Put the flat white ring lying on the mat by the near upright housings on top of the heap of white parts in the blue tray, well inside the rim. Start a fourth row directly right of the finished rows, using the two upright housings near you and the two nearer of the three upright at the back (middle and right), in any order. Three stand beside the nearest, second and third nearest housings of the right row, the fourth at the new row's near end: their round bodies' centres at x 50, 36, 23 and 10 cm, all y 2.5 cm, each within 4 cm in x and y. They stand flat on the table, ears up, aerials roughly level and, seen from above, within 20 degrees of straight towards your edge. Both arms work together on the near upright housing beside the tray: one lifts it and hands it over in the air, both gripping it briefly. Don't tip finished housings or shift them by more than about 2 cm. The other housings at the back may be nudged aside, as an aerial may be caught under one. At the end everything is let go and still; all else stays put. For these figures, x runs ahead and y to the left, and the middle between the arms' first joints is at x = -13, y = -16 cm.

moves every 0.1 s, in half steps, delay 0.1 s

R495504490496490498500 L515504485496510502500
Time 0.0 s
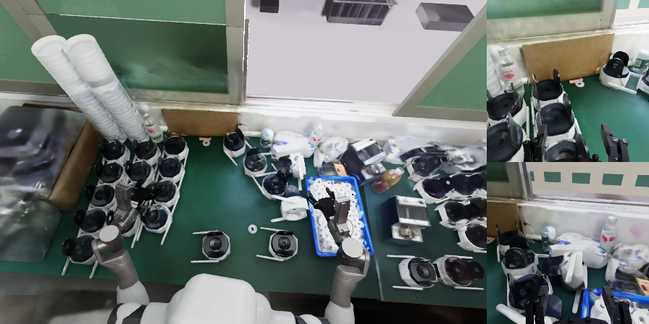C562 R580734343481527594598502520070e579751209 L411736352532528591595498468071e412761227

R490508483492480499500 L530510471492520503500
R491518469488468495500 L550518450485534509500
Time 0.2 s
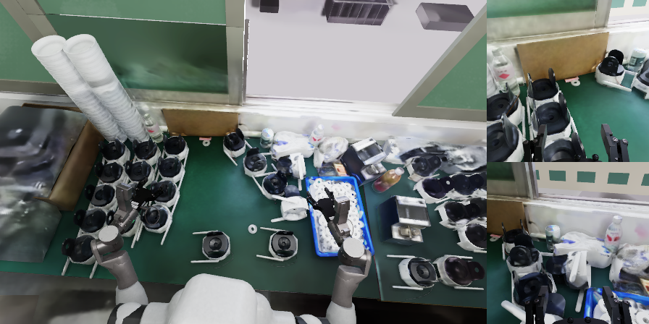C562 R578735341473530592596502527070e582749208 L414737350538530587592498461071e409760226

R488524457483458491500 L566524432481544512500
R490528453481454488495 L572524426481546516494
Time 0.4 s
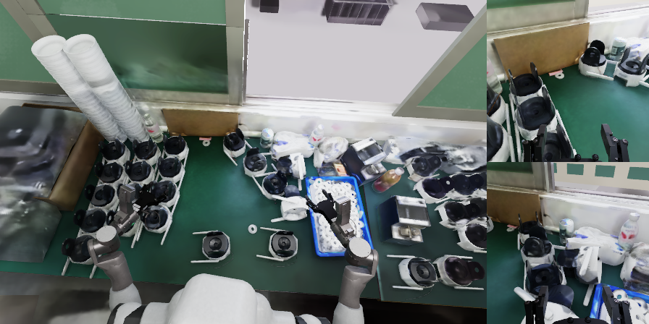C562 R575737336460535585591502542070e589744207 L422739343551537578584498446071e402757224

R490526453481454488495 L570528426481546518494
R490528455483454485495 L574528425483550517493e403440488
